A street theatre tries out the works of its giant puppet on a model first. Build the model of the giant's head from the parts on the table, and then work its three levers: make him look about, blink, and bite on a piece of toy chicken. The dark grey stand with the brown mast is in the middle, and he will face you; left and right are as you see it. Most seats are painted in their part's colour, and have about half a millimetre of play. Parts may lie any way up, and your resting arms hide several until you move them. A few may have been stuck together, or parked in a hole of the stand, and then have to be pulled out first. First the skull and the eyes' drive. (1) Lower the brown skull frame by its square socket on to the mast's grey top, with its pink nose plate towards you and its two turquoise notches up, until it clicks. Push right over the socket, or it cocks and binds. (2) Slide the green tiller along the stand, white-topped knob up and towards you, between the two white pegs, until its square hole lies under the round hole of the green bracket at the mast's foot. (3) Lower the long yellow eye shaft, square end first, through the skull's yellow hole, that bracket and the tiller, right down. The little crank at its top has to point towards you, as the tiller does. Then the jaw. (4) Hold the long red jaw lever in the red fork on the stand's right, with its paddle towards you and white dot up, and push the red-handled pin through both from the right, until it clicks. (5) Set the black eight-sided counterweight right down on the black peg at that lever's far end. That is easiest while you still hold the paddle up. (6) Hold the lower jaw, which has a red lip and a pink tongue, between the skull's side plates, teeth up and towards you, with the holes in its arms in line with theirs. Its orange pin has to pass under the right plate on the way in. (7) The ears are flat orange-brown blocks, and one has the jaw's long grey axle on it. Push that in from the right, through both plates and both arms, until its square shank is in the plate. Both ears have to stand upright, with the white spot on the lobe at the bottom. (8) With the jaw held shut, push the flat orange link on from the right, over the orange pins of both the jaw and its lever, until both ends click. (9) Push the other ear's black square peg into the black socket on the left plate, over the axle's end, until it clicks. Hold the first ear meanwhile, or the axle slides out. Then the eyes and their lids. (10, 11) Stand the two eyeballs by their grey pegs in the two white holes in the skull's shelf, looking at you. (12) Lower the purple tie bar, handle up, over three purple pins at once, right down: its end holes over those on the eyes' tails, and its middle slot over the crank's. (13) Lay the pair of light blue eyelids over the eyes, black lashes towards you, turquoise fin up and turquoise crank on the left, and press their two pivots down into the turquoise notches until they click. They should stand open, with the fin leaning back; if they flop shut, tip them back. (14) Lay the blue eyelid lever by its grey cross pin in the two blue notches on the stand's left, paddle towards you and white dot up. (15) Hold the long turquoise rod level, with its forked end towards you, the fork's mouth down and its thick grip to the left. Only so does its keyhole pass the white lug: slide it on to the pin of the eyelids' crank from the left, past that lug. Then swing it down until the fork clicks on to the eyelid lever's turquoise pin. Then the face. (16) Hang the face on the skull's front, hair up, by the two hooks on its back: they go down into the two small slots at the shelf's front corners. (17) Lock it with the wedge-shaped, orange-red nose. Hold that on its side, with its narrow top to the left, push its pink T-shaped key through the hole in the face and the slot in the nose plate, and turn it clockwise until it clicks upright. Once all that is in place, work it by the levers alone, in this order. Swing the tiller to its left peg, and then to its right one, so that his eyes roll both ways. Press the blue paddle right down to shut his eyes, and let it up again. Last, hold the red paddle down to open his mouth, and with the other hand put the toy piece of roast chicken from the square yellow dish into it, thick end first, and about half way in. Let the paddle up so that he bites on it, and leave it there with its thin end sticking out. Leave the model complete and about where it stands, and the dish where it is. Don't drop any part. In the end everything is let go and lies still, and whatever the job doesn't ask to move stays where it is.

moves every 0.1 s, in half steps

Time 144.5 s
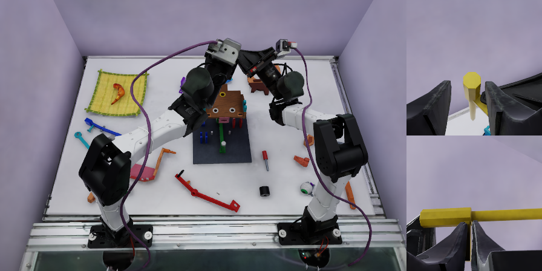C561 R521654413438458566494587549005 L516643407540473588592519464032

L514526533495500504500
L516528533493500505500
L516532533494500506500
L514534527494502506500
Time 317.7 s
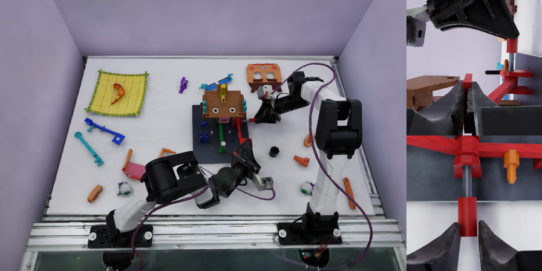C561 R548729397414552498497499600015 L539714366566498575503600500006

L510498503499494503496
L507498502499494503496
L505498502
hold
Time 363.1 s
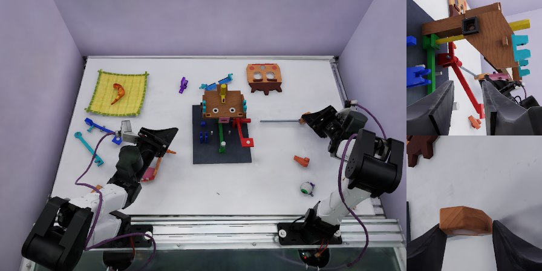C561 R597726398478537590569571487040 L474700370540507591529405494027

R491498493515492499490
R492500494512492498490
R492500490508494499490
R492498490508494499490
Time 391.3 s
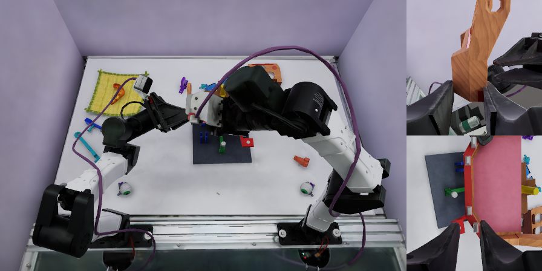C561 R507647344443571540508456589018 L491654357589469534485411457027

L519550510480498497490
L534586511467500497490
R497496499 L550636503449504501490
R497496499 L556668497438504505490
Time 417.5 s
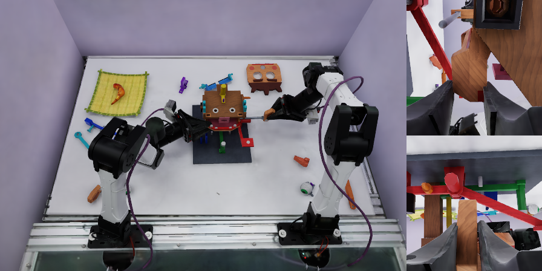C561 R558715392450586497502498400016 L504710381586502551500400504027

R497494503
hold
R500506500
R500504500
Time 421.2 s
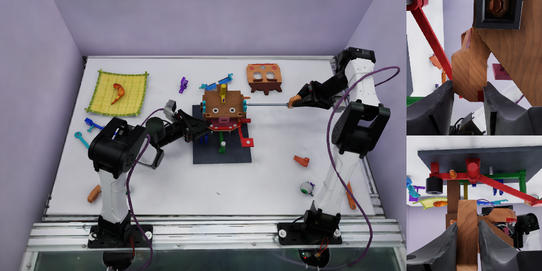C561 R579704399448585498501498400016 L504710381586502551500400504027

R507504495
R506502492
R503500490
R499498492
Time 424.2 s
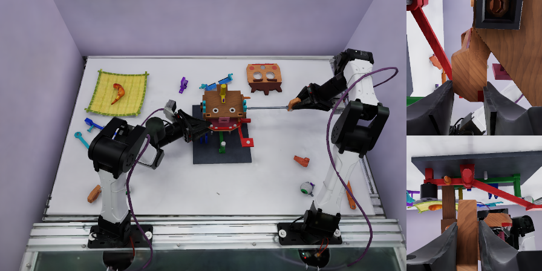C561 R579707398448585495503496400016 L504710381586502551500400504027

R497482497
R497482497
R497482497
R497484497
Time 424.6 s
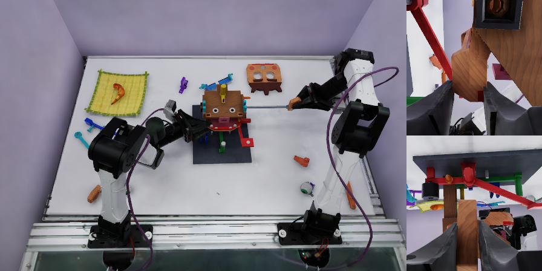C561 R579706398448586496502496400016 L504710381586502551500400504027

R499488496
R499496496
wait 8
R496502499
R491502503501500502490
R486502503
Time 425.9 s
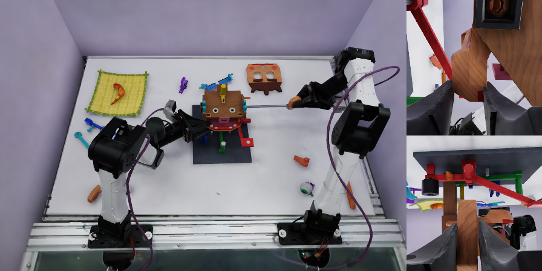C561 R578704397449586497502498400016 L504710381586502551500400504027

R482502502
R482502504
R481498507
R484492510506500500490
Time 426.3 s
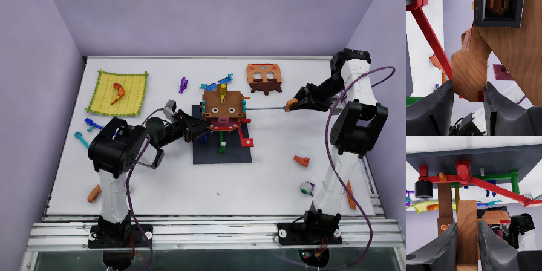C561 R576706396448585493502494400016 L504710381586502551500400504027

R483492511509500501490
R484492514509500501490
R484494514509500501490
R485494516510498503490
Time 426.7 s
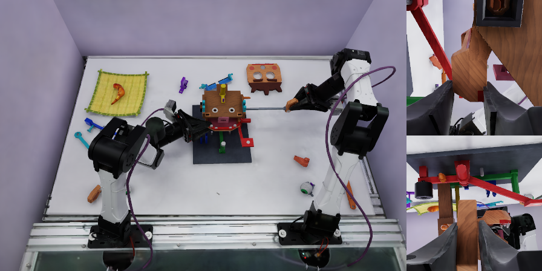C561 R576705395449586493501493400016 L504710381586502551500400504027

R485496516510498503490
R485496516510498503490
R485496516510498503490
R500500500500500500490
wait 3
R503498503503500501490
R509498507504498501490
R512498509507498502490
R514496514509498501490
R518494519511498502490
R520494520513498502490
R519494519513498502490
R518500515509500501490
R518500515509500501490
R518500515509500501490
R518500515509500501490
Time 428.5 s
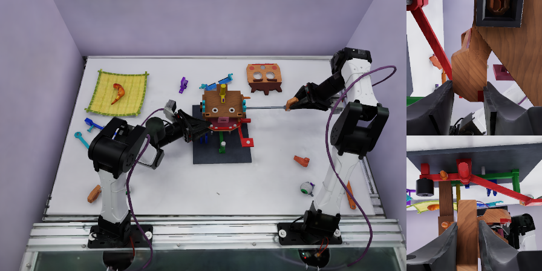C561 R576704396449586495502495400016 L504710381586502551500400504027

R516500515509498501490
R514502514507500502490
R513506512
R508514506
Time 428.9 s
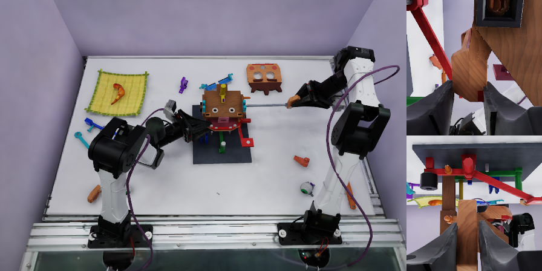C561 R577703397448586498503499400016 L504710381586502551500400504027

R506514504
R501512504
R501508504
R501506504
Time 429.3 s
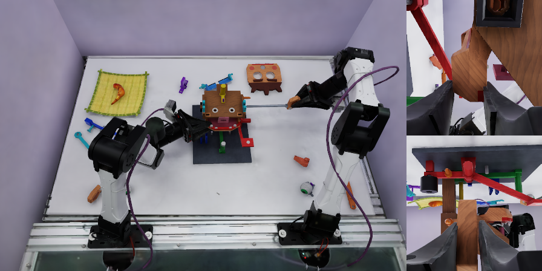C561 R577704397448585497503498400016 L504710381586502551500400504027

R501504504
R501502504
R501502504
R501504504
R501502504
R501502504
R501502504
R501502504
R501502504
R501502504
R501502504
R501502504
R504502505
R506504504
R504504505
R504502505
R504500505
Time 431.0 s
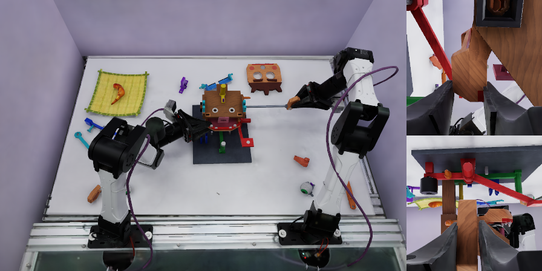C561 R578705398448585497503498400016 L504710381586502551500400504027

R504500505
R504500505
R504500505
R504500505
R504500505
R504498505
R504498505
R503500503
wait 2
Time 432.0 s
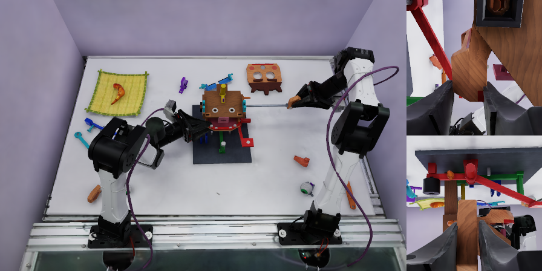C561 R578705398448586498503499400016 L504710381586502551500400504027

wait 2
R495500498
R489500500
R485500499
R480500499
R478500497
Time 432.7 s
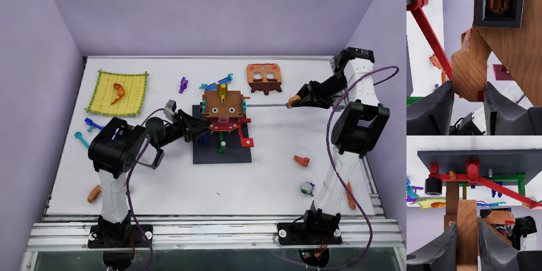C561 R578705399449586499503500400016 L504710381586502551500400504027

R475498494
R471498491
R471498489
R475494490
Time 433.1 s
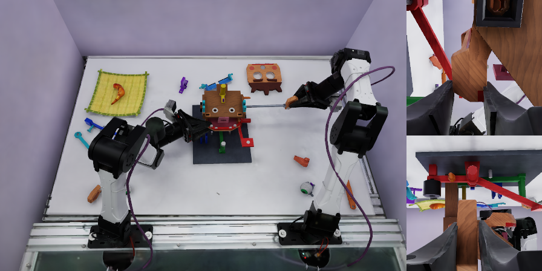C561 R576706399449586498503499400016 L504710381586502551500400504027

R480488490
R484484491
R486484490
R486484490
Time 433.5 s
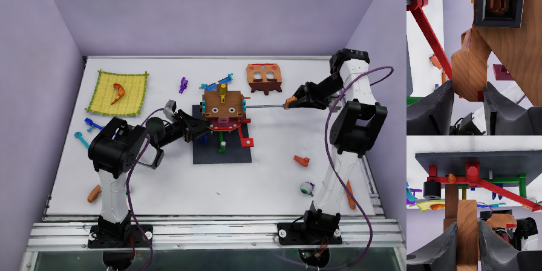C561 R576707399449586497503499400016 L504710381586502551500400504027

R486484490
R486482490
R487484492
R487486494
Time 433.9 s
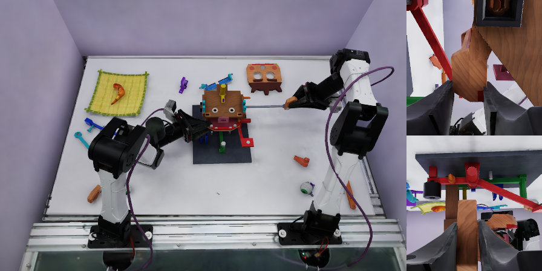C561 R576706398450587498501499400016 L504710381586502551500400504027

R488490496
R488492496
R488494496
R488494496
R488494496
R489494498
R500500500500500500490
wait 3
R495496498499498504490
R492490496498498507490
R488490496499498509490
R485488495497498510490
R483488493498498511490
R481486494498498511490
R479486495498498511490
R479486495498498511490
R483488495497498510490
R485490495498498507490
R490492495498498507490
R492494496499500504490
R492494496
R492494496
R492494496
R492494496
R492494496
R492494496
R492494496
R492494496
R499494496
R504494494
R511494494499498503490
R509494495
R515492495
R520490497498498505490
R520490497498498505490
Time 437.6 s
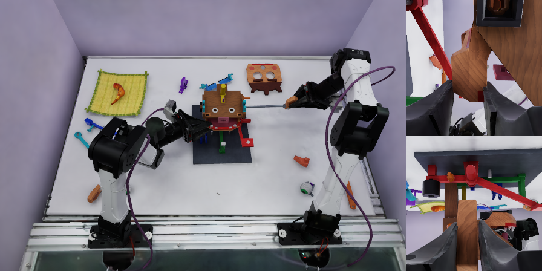C561 R576704398450586498502499400016 L504710381586502551500400504027

R519494500
R523510500
R523512500
R523512500
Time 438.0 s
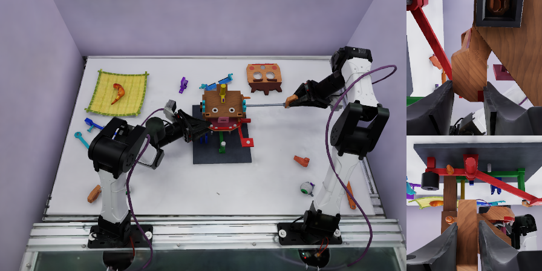C561 R575703398449586499503500400016 L504710381586502551500400504027

R523512500
R519512500
R518512498
R516510496
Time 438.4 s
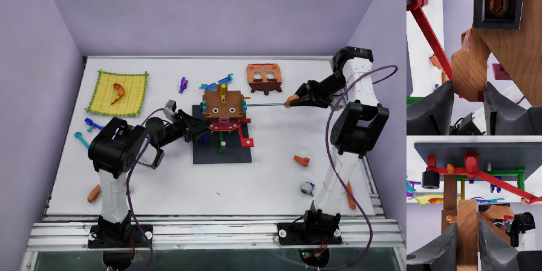C561 R576703399447585498503500400016 L504710381586502551500400504027

R511508494
R509508495
R507508495
R505508496
R505506496
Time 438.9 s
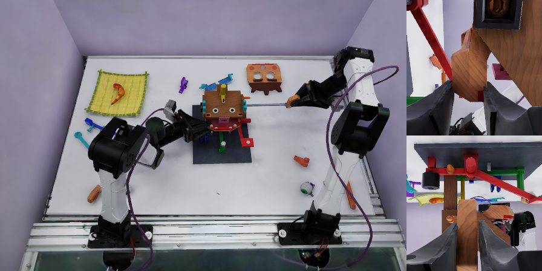C561 R577703398447585498503500400016 L504710381586502551500400504027

R505506496
R503504497
R501504497
hold
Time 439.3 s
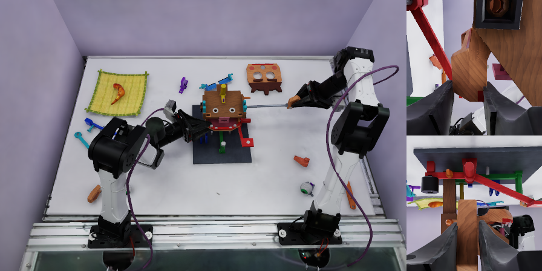C561 R578704398449586497503499400016 L504710381586502551500400504027

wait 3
R500502500
R503504501
R503504501
hold
hold
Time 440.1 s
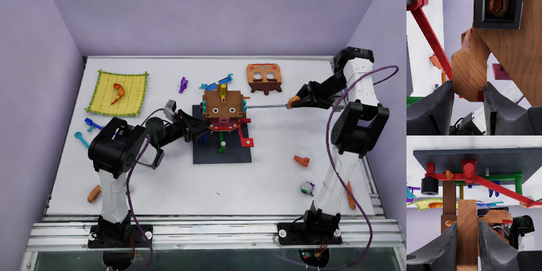C561 R578705398449586497503499400016 L504710381586502551500400504027

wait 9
R501498502
hold
hold
hold
